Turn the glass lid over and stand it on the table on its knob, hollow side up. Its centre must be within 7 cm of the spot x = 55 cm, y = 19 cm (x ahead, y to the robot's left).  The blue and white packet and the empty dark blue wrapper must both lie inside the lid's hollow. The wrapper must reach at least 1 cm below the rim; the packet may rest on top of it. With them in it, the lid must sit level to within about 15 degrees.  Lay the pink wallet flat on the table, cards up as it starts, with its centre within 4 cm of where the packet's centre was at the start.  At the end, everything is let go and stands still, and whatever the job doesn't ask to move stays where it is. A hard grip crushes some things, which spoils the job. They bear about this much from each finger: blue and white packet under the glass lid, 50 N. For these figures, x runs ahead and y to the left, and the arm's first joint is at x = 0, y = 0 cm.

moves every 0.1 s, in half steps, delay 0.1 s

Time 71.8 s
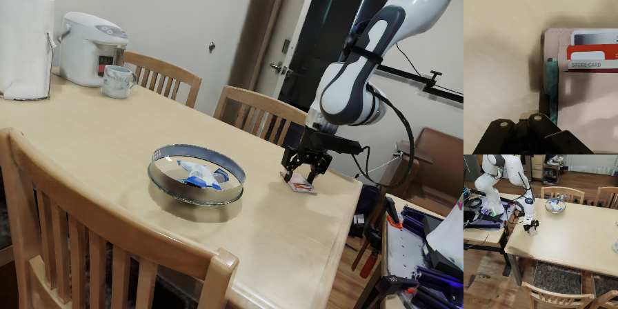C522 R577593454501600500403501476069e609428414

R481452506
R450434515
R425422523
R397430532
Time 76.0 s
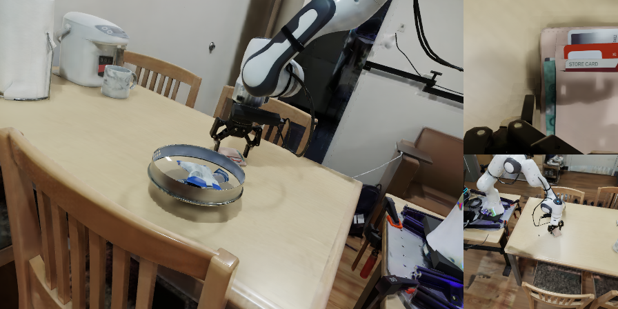C522 R525593471500600500403500477090e589446415

hold
R502488500
R500476500
R502446500
R503416497
R513382493
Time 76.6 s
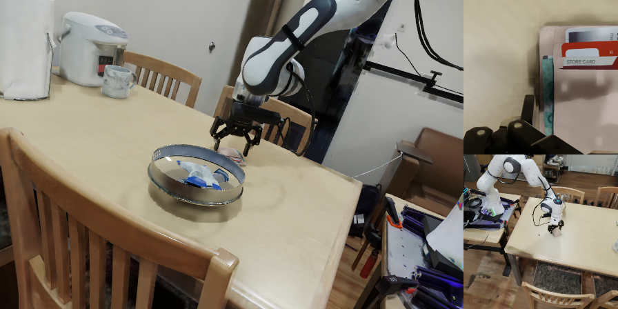C522 R524589471499600501403499477090e591444413

R524358486
R534352478499498494500
R540356470499498494500
R542386470498496492500
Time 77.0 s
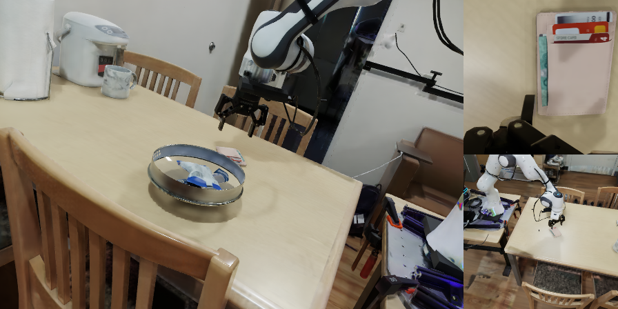C522 R524570471497600500403497477090e597435409

R541416474500498492500
R535452482500498492500
R528476487502498491500
R523488493502500491500
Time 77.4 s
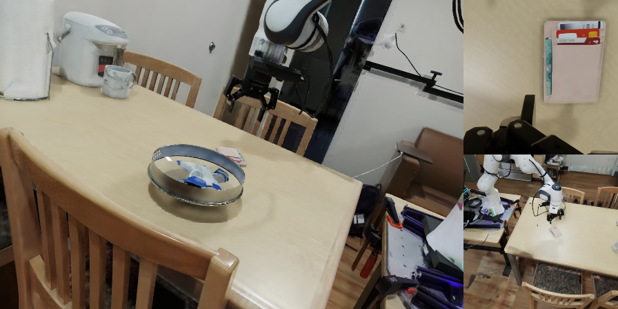C522 R527561468497600499403497477090e603428406

R519492496503500493500
R516490496503500493500
R514488499503500493500
R512488497
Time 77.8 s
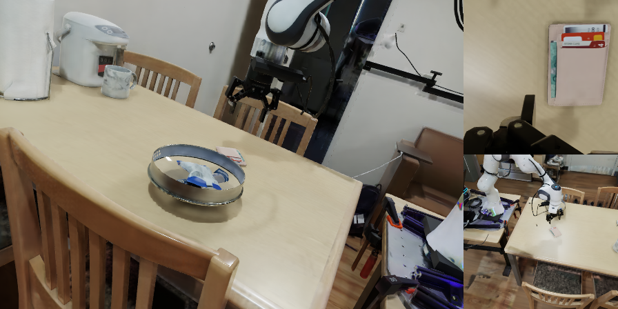C522 R529561468499600500403499476090e604428405

R507490496
R505494497
hold
hold
